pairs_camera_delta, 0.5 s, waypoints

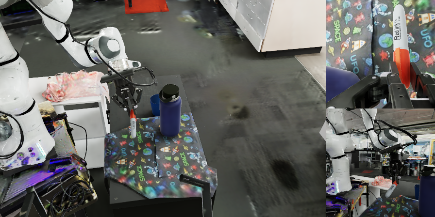R -128 16 1215, 26 96 12, -96 24 16, 20. Camera 952, -1 -75 -66

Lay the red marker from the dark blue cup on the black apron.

position x=-17 y=+87 z=+2 rotation rx=-12.3 ry=-16.2 rz=+2.5 grip=-20
